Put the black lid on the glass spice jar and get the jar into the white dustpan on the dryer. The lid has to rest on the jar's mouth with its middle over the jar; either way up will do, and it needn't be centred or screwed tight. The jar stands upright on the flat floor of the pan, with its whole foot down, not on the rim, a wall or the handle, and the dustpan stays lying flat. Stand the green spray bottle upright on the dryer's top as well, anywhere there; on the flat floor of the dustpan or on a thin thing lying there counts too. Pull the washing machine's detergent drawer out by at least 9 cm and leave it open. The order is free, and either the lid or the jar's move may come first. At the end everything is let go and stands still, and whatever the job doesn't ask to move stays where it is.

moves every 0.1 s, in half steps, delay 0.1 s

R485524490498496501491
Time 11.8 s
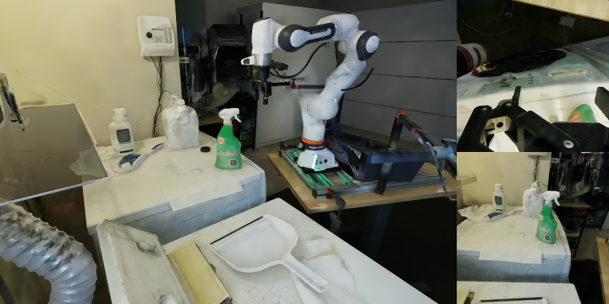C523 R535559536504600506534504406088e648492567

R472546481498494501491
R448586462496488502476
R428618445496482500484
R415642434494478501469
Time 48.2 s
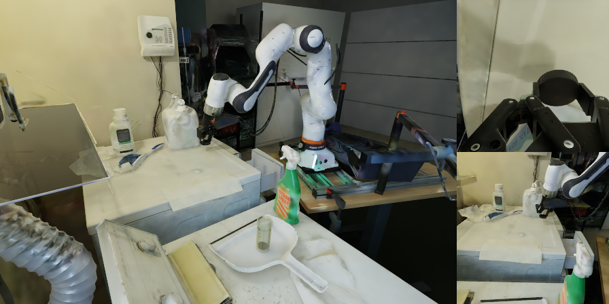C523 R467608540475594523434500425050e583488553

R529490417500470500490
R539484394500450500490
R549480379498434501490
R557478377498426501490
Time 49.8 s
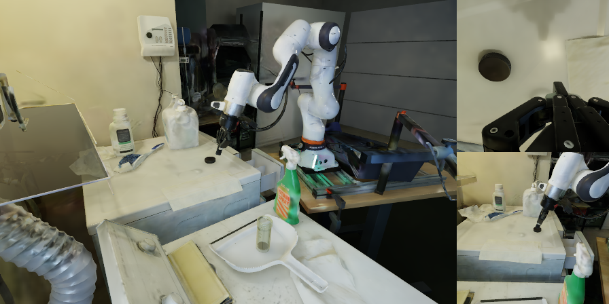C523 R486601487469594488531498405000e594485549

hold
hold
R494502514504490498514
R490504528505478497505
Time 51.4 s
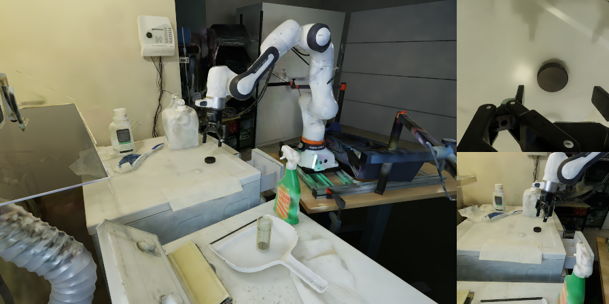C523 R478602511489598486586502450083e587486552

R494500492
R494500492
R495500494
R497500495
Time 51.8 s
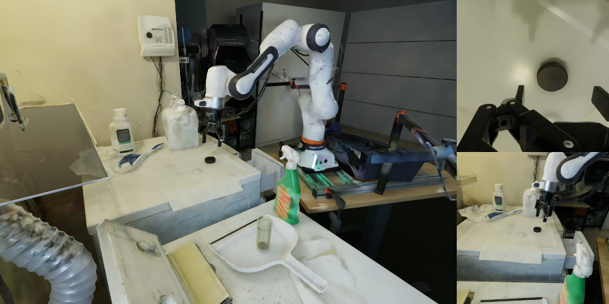C523 R477602511491599486587501451083e587487552

R498502496
hold
hold
hold
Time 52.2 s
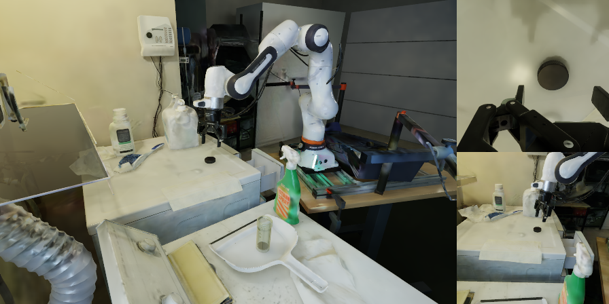C523 R477602510492599486587500451083e585487551

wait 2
R497526490
R492554481498498501500
R489574479
R483584477
R483576484
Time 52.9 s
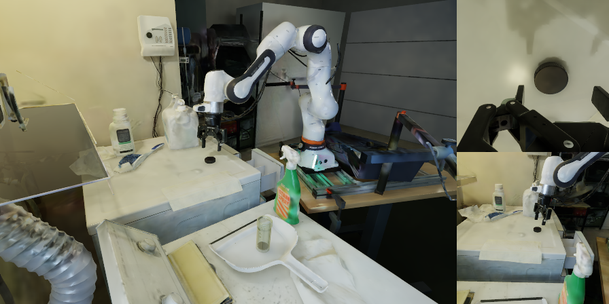C523 R477608508493599486588499452083e582488550

R483560489
R485536492498500505460
R486518494498500505460
R486506496498500505460
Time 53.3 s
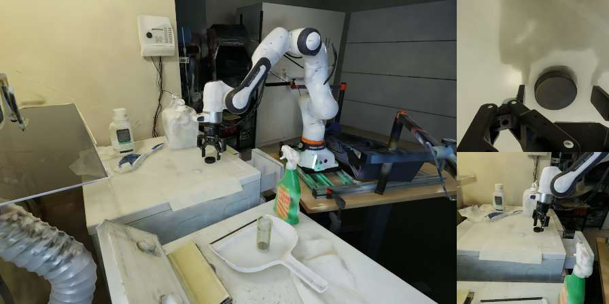C523 R476617507494599486588498452075e576491548

R488500495498500505460
R489502497498500505460
R491504496498500505460
R495484498498500505460
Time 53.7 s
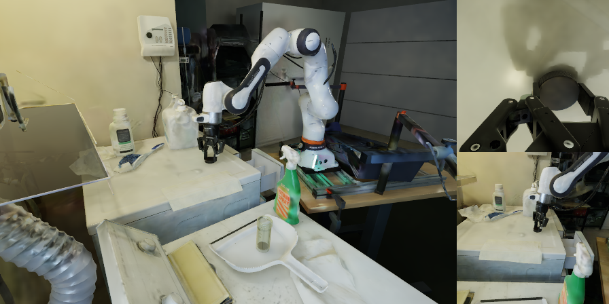C523 R476618507494599485588498452050e576491548

R497464499498502505460
R501442502
R506426503
R512438505
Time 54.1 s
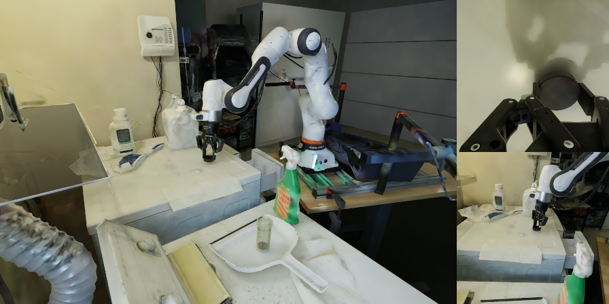C523 R474614506492598484588500452050e577491549

R513458507
R514478509
R512492510
R512496510
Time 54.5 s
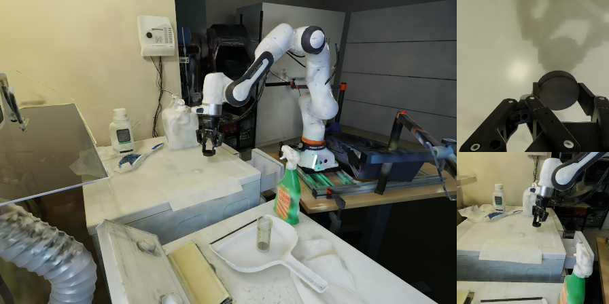C523 R474608506490598484588501453050e580489550

R512496510
R512496510
R509494509
R508496507
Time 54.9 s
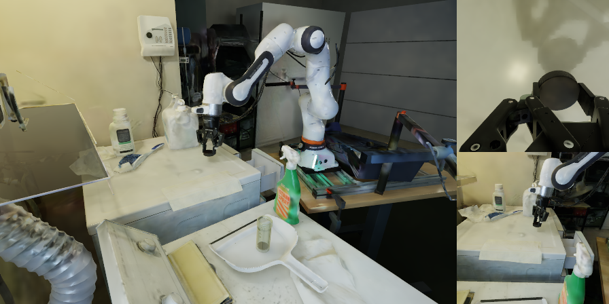C523 R475608506491598484588500452050e581489550

R507496505
R505498502
hold
hold
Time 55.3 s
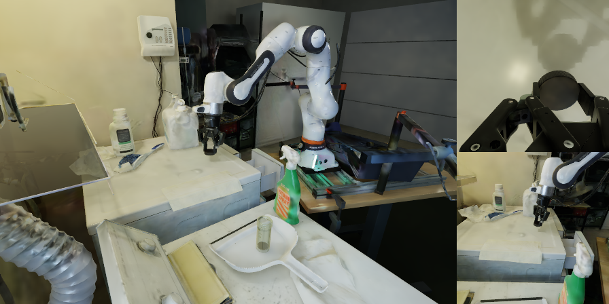C523 R476608507491598484587500451050e582489550

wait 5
R496502502
R496502502
R496502502
hold
hold
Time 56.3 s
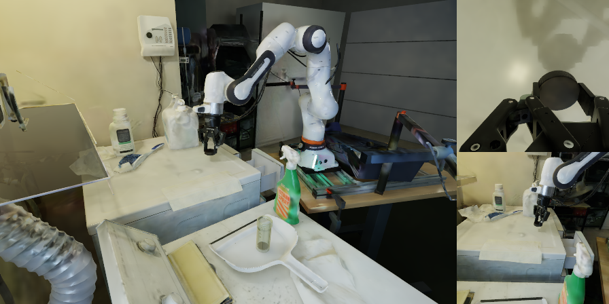C523 R476608507491598485587500451050e582488550

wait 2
R510496472500496500490
R520492444500492500490
R541482397500480500490
R554474363500470500490
R566464338500462500490
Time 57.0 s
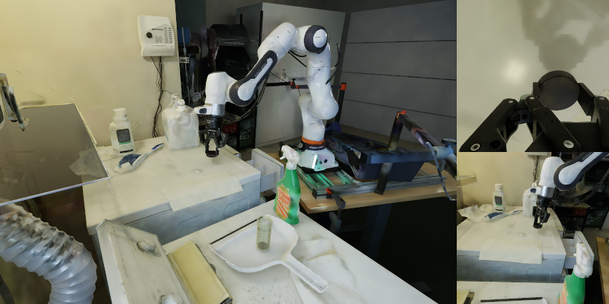C523 R479607499492598484590500457050e583488549

R571460329500458500490
R572460331502458499490
R570462332502458499490
R567468331501458497490
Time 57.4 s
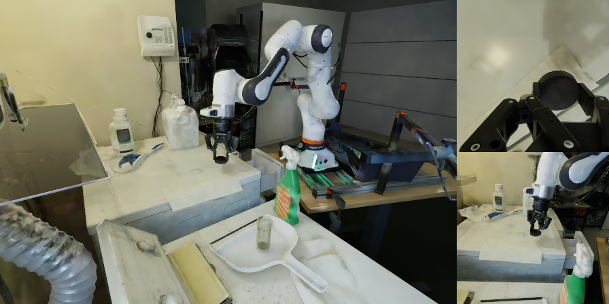C523 R491602473495598483597501477050e584489544

R563474329501456497490
R560480326501456497490
R558484323501456497490
R556488319500456496490
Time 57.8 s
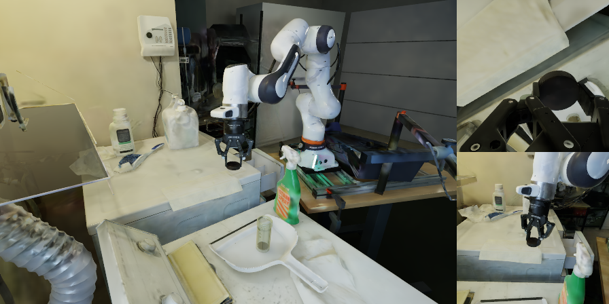C523 R503597448498598482600502498050e584490539

R557490316500454496490
R556494315500456496490
R557500312501458497490
R555510317503470496490
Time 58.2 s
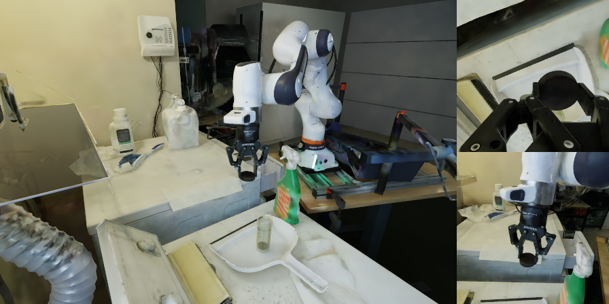C523 R514594423501598482598502520050e578496530

R553520321502482495490
R537534356502492495490
R523546389
R507538431
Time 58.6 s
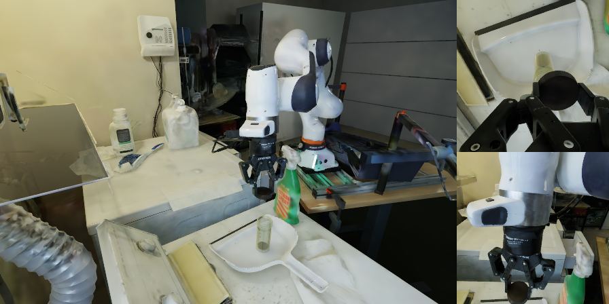C523 R524596400504598483596501529050e573505518

R497524461
R493508479
R497500486
R501498488
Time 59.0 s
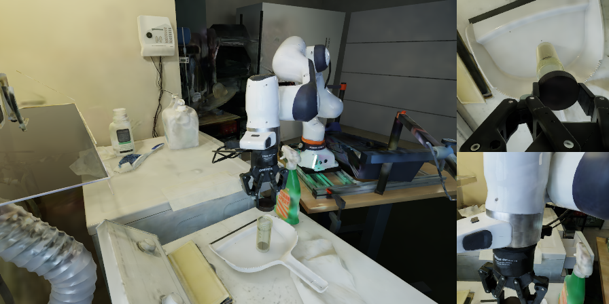C523 R524600395505598483596500529050e571511513

R502500490
R502502490
R503504492
R502504495
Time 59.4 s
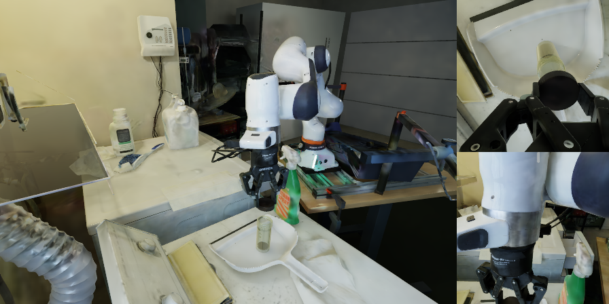C523 R524600394505599484596500529050e571512512

hold
hold
hold
hold
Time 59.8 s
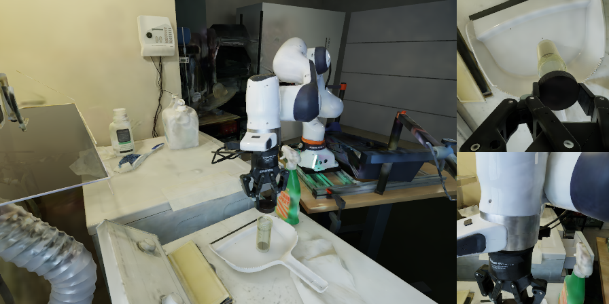C523 R524601393505599484596500530050e571512511

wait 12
R503518501
R503536501
R502548499
R500554496
R495552491
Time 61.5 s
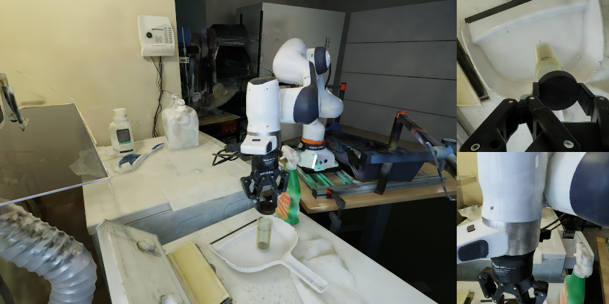C523 R525603394506599485595499530050e570513511

R493548490
R491538491495500503490
R491532491496500505490
R491528491496500505490
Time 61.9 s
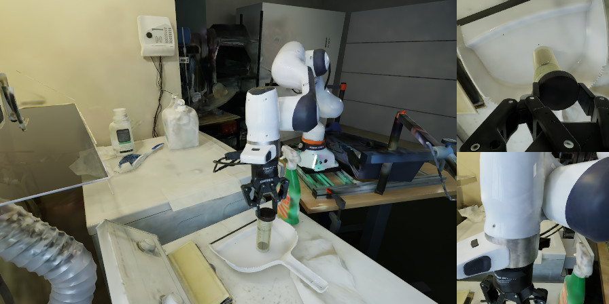C523 R525609394507599486595498530050e570514510

R491526491496500505490
R490528489496500505490
R491532491496498505490
R494534492
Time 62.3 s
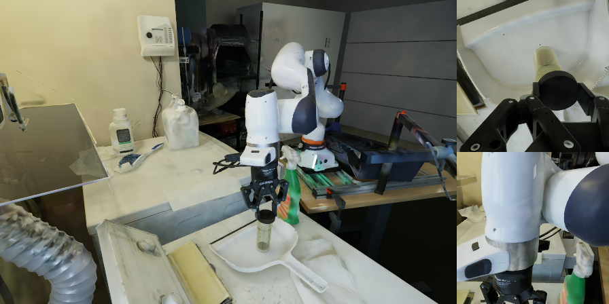C523 R525610394507599485596498529050e569515510

R495532494
R495526494
R492518493
R492514493496500505490
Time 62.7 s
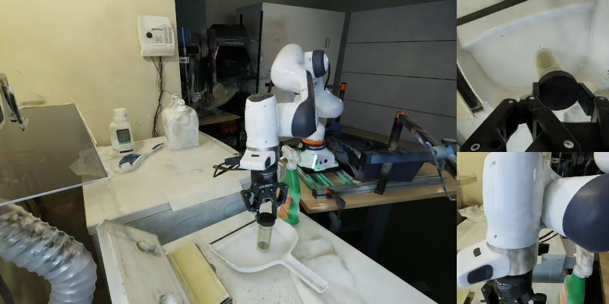C523 R525613394507599485595498530050e569516510

R491512491496500505490
R492512493496500505490
R493512495
R495508496
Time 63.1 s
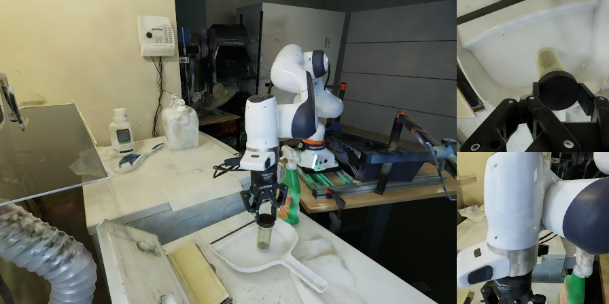C523 R524614393506598483595499530050e569516510

R497506499
R500506500
R500506500
R500504500501500502530
